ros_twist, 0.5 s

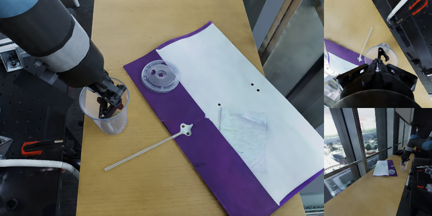R 470 -47 112, 27 4 -96, -77 61 -20, 5. Camera 543 -304 555, 4 46 -89, 100 -7 2

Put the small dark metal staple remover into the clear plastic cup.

twist: {linear: {x: 0.000, y: 0.000, z: -0.009}, angular: {x: 0.00, y: 0.00, z: 0.00}}
gripper: {position: 0.000}
